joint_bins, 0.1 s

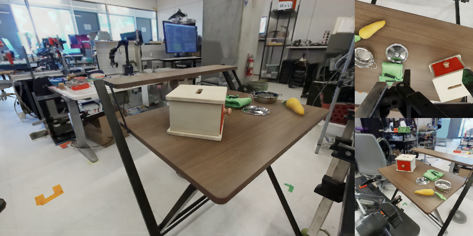R joints 4 -29 -4 -150 2 134 -11, 436 7 341, 21 7 -97, -18 98 3, 73. Camera 352 560 229, 69 -61 -38, -67 -74 -3

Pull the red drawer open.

131 135 128 126 131 139 124 200
